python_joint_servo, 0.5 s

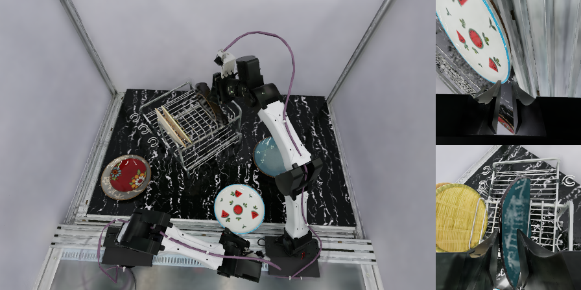R joints 28 119 136 -46 -25 2, 445 21 351, 50 74 -45, 73 -64 -24, 22. L joints -103 116 79 -49 -37 9, 33 -58 63, 58 -19 -79, -74 28 -61, 14. Camera -144 -25 994, 51 2 -86, 5 -100 1
right.servo_j([0.488, 2.085, 2.381, -0.809, -0.435, 0.034])
right.gripper.move(0.022)
left.servo_j([-1.793, 2.030, 1.379, -0.850, -0.648, 0.156])
left.gripper.move(0.014)

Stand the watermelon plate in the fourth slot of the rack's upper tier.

left.servo_j([-1.791, 2.033, 1.386, -0.844, -0.648, 0.163])
